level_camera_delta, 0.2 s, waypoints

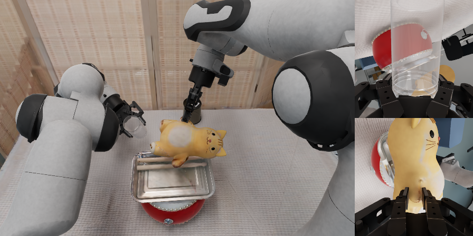R 25 525 552, -36 76 -55, -13 -62 -77, 21. L -161 661 629, 69 28 -67, 72 -39 58, 59. Camera 834, -1 69 72, 100 1 0

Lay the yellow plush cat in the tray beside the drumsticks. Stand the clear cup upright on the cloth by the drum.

R457507447502484499479 L556518530469472497501
